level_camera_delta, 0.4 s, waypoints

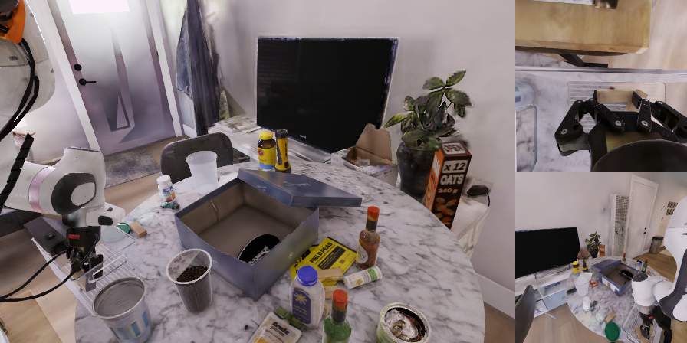R -484 556 500, -21 94 -27, -80 0 60, 75. Camera 578, -3 47 88, 100 7 0

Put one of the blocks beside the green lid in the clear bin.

R500502502500501499512
